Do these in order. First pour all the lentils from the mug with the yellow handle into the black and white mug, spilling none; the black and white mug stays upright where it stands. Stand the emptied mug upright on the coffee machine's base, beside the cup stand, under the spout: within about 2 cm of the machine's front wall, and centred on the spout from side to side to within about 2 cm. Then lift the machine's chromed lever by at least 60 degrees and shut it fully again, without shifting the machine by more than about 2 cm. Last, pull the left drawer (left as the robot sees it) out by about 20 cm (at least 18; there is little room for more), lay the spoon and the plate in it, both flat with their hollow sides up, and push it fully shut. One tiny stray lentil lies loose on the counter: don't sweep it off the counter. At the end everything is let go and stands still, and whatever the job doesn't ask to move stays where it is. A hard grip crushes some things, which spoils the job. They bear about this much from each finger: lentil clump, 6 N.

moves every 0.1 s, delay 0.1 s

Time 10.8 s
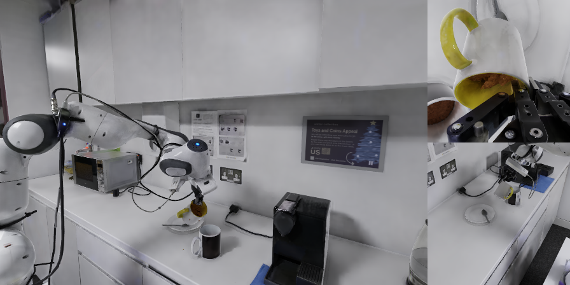C506 R486594476498583555523446581008e378510399

R499496500
R498499500
hold
hold
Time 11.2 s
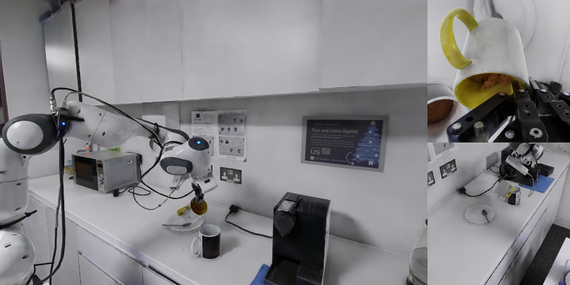C506 R486592476498583556524446581008e378510399

hold
R501502497503500502492
R503503495505499505492
R508506490510499510492
R514509485514498513492
R520509484517498514492
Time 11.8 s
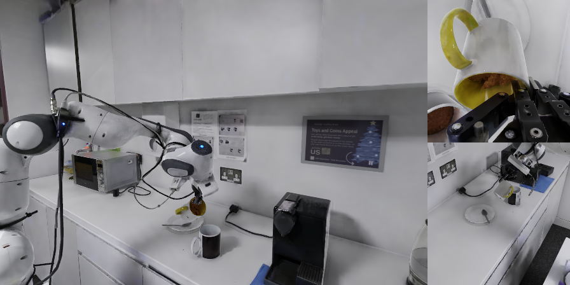C506 R485592474490576564530441575008e381511400

R523509484518498515492
R523508487519498515492
R521506489519498516492
R520506491519498516492
